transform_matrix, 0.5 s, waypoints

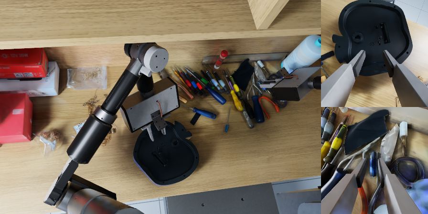R 447 -105 27, 41 36 -84, 50 -85 -12, 18. L 287 314 81, -44 -19 -87, -41 91 0, 32. Camera 103 406 804, 34 -14 -93, -12 -99 11
right matrix: 0.759 0.504 0.412 0.447 0.370 -0.855 0.363 -0.105 0.535 -0.123 -0.836 0.027; gripper: 0.018
left matrix: -0.798 -0.408 -0.444 0.287 -0.359 0.913 -0.194 0.314 0.485 0.004 -0.875 0.081; gripper: 0.032

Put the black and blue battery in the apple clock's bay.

right matrix: 0.758 0.506 0.412 0.447 0.374 -0.854 0.361 -0.104 0.535 -0.119 -0.837 0.017; gripper: 0.017
left gripper: 0.031
